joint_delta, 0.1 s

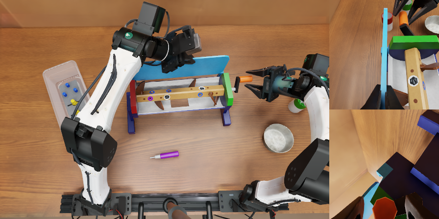R joints -22 96 72 -46 -54 58, 384 -255 204, 50 67 -55, -71 -5 -70, 45. L joints -23 117 119 -58 44 50, 409 -50 288, 9 -79 -61, -100 -7 -7, 5. Camera 29 40 917, 33 -1 -94, -2 -100 1

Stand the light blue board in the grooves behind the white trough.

R500500500500500500501 L500500491494502498495
